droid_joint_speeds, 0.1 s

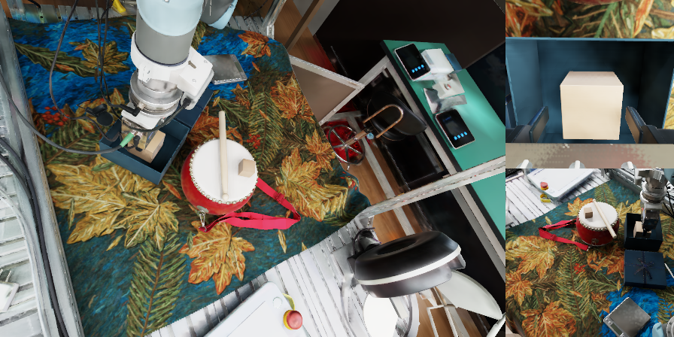R joints -34 -87 109 -111 -90 -79, 456 -178 71, -1 0 -100, 71 -70 -1, 78. Camera 772 -317 668, -24 50 -83, 38 84 40

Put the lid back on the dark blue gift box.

[0.00, -0.04, -0.12, 0.16, 0.00, 0.00, 0.29]
